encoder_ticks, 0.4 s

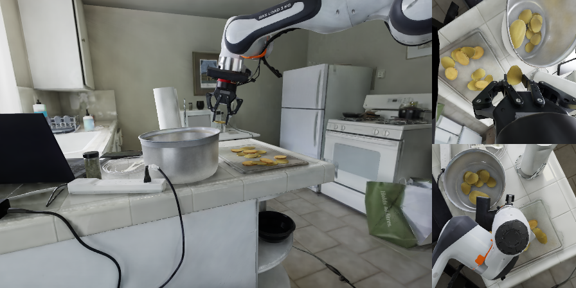R joints 4 35 1 -67 5 112 60, 772 80 157, 17 12 -98, 82 53 21, 45. Camera 219 692 243, 67 -71 -21, -73 -68 -3
2094,2441,2054,1287,2105,3322,2726,45

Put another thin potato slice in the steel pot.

2160,2458,2037,1338,2087,3313,2884,35
